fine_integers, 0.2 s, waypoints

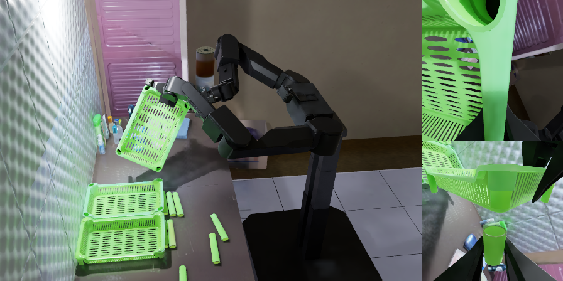R 596 -89 295, 96 15 -25, 29 -42 86, 24. L 678 -64 352, 12 -74 -66, -46 -63 63, 13. Base. Camera 727 1523 1223, -11 -82 -56, -99 14 0
59578,-8859,29459,17222,12365,14681,2425,67837,-6449,35192,22661,-4883,3830,1297,0,0,0

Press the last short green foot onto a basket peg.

59776,-8886,29859,17205,12253,14751,0,67864,-6432,35191,22679,-4881,3811,0,0,0,0
